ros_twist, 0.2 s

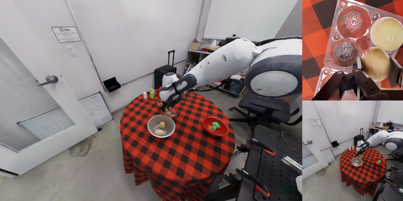R 734 -44 42, 3 0 -100, 11 99 0, 45. Camera 364 440 643, 59 -51 -63, -68 -73 -5

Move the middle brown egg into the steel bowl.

twist: {linear: {x: 0.001, y: 0.001, z: 0.111}, angular: {x: -0.02, y: -0.07, z: 0.01}}
gripper: {position: 0.004}
